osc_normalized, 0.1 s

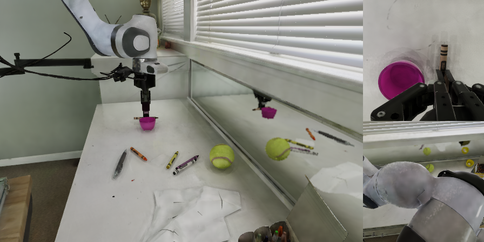R 529 332 30, -3 2 -100, 30 95 1, 8. Camera 286 -483 344, 40 84 -37, 90 -43 0

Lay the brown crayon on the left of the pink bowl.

[0.000, 0.002, -0.016, 0.000, 0.000, 0.000, 1.00]
